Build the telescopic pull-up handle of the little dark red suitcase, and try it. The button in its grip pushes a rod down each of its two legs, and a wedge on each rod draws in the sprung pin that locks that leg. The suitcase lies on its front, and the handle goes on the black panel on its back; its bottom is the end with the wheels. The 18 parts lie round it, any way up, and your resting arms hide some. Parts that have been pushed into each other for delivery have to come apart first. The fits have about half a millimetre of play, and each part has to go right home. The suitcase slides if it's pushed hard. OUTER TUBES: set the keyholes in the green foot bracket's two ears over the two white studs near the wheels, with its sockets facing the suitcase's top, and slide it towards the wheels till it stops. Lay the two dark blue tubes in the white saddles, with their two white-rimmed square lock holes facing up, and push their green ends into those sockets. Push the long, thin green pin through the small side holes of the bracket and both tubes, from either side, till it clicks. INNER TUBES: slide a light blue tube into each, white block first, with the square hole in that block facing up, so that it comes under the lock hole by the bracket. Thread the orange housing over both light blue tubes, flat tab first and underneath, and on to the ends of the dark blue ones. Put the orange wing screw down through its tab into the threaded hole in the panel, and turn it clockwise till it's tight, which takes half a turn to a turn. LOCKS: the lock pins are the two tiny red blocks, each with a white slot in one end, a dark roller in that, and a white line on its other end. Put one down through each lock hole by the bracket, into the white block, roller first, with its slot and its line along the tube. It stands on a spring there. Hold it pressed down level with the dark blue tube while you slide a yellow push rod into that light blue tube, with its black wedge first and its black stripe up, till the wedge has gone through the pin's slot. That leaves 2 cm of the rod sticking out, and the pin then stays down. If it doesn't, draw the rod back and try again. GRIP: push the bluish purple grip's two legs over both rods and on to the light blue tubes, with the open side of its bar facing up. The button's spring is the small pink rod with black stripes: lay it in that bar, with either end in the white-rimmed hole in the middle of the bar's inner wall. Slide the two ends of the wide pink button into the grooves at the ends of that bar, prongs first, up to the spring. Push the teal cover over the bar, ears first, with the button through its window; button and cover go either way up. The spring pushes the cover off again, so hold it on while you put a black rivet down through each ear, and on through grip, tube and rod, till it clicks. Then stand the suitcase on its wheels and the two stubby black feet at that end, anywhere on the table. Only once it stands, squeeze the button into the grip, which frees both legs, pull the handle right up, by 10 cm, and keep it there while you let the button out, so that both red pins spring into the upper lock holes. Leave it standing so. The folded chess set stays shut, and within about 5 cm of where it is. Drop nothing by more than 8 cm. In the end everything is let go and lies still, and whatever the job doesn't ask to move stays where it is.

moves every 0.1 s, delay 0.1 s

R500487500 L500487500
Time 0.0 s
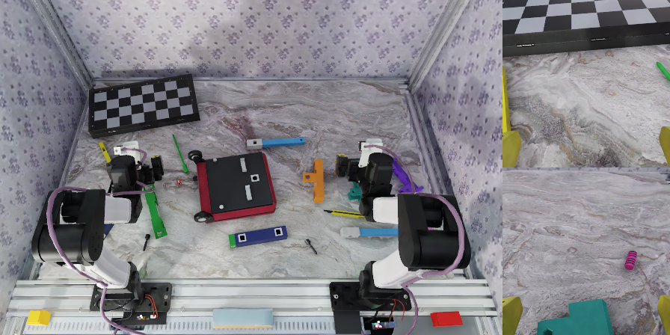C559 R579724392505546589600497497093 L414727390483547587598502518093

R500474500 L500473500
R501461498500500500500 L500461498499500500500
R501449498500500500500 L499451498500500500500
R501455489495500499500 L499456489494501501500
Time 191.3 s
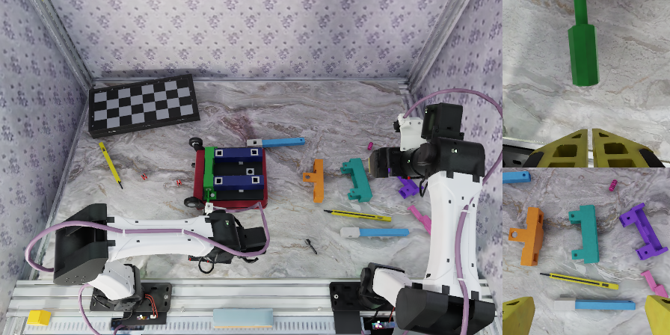C559 R582679357498588547600501504076 L470723323473591532596528502000

L498503518506499498500
L499502513505500499500
L499501508505501499500
L498501507504501500500
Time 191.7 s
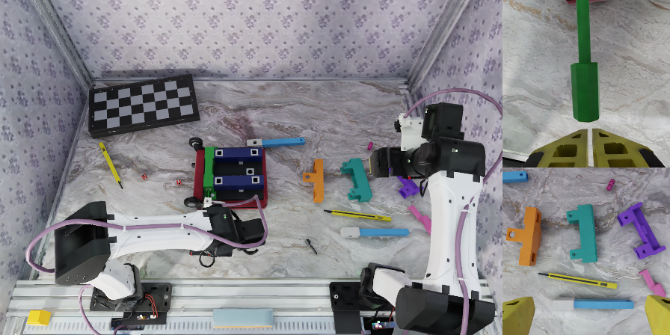C559 R582679357498588547600500503076 L470724326474591533596527504000

L498501507504501500500
L497500506504501500500
L497500505504501500500
L498500504
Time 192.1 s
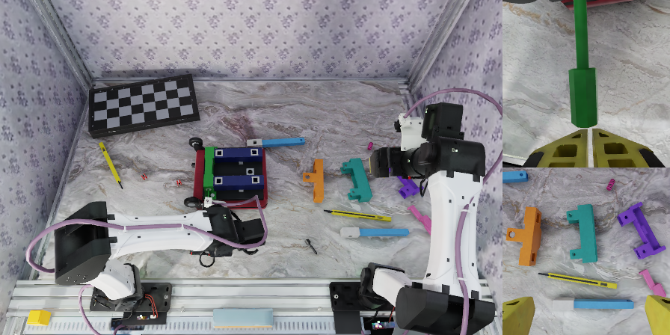C559 R582679357498588547600500503076 L470724327474590535596527503000

L499498503
L500498502
hold
hold
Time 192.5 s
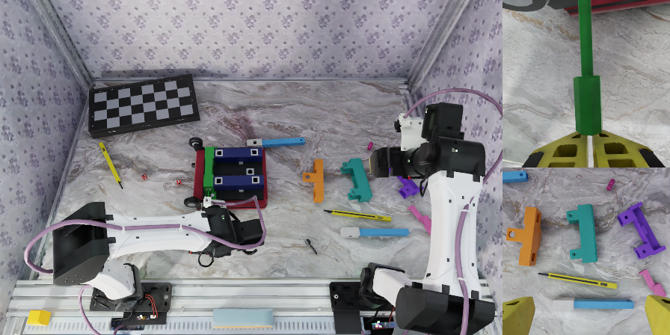C559 R582679357498588547600500503076 L470724328474589537596526503000

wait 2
L500501502
L499502505
L500502509
L500501511
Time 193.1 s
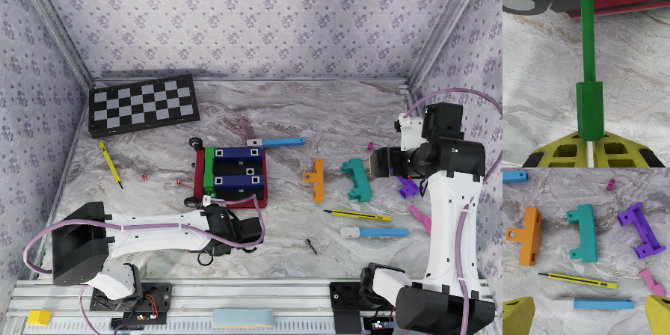C559 R582679357498588547600500503076 L469724329474589537596526504000

L501499513
L502499514
L503498517
L505498519
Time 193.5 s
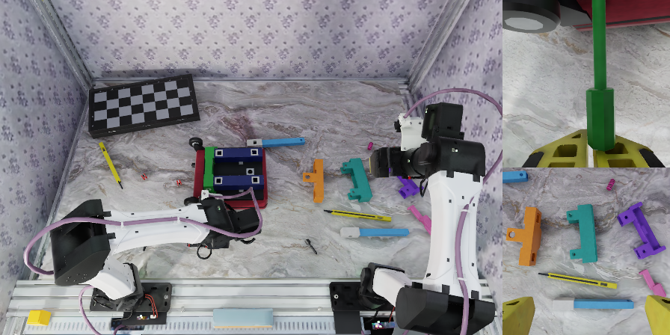C559 R582679357498588547600500503076 L468724333473589536596527505000

L506498521
L508498521
L511498516
L512498513
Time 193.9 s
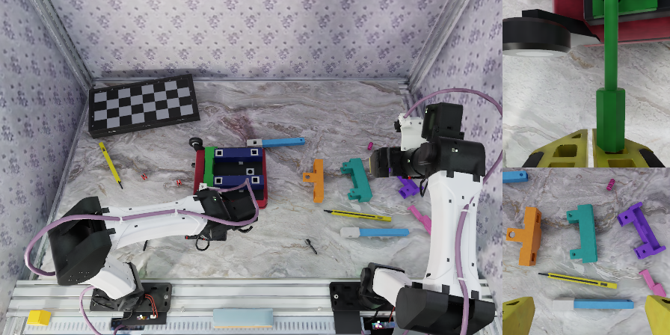C559 R582679357498588547600500503076 L466724337473590535596528503000

L511498512503500498500
L511498512503499498500
L511498512503498497500
L511498512503498497500
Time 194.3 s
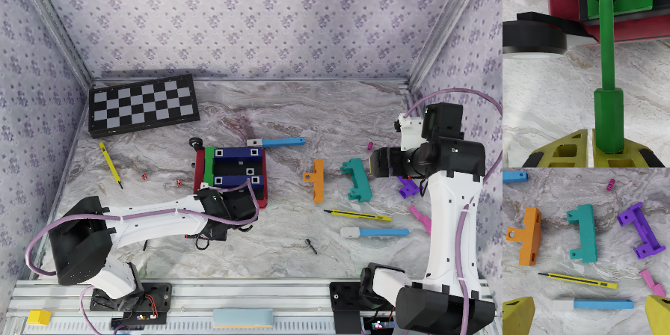C559 R582679357498588547600500503076 L466724337472590534596529502000

L510498511504499498500
L510498511504499498500
L510498512504499498500
L510498512504499497500
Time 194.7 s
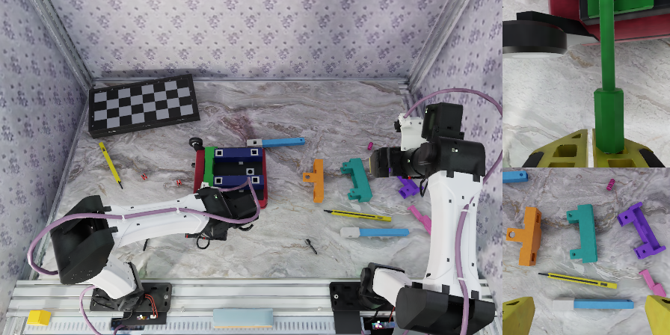C559 R582679357498588547600500503076 L466724336472590533596529502000

L510498512504499497500
L510498512504499497500
L510498512504499497500
L510498512505499497500
L510498512505499497500
L510498512505499497500
L510498518505499497500
L510497525505499497500
L510497531505499497500
